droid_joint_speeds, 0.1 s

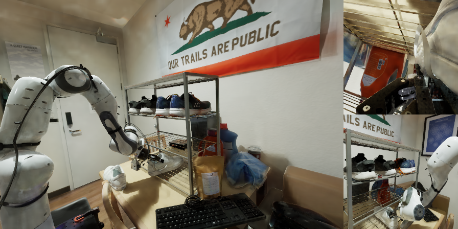R joints 25 18 -14 -133 -127 147 134, 612 53 113, 78 -32 -53, 19 94 -29, 9. Camera 86 -651 527, 67 73 -12, 73 -68 -7

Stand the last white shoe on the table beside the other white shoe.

[0.06, -0.28, 0.03, -0.24, 0.17, -0.09, -0.14, 1.00]
